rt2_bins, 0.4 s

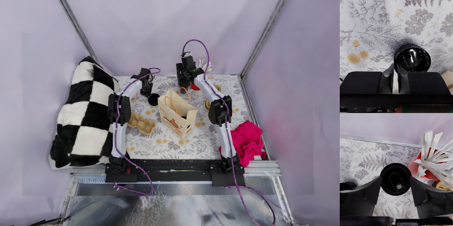R 585 -78 188, 81 11 -57, 14 -99 1, 68. L 497 184 62, 40 -10 -91, -24 -97 1, 8. Camera -184 4 957, 51 2 -86, 1 -100 -2

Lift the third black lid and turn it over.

0 123 126 145 130 124 128 173 129 128 140 126 122 127 255
